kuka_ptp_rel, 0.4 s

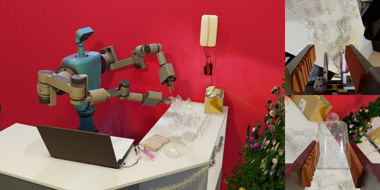R joints -7 74 -79 13 29 34, 588 -16 158, 80 57 -21, 56 -54 63, 27. L joints -20 93 -41 -105 65 -90, 588 54 208, 43 -46 -77, 55 -55 63, 31. Camera 1028 -1679 821, -32 88 -34, 94 34 0

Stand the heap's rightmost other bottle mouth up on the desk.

R: PTP_REL {A1 0.01, A2 -0.12, A3 -0.01, A4 0.08, A5 -0.35, A6 -0.27}
R: GRIP(23.7)
L: PTP_REL {A1 0.56, A2 1.48, A3 2.12, A4 0.00, A5 -0.63, A6 1.03}
L: GRIP(31.0)
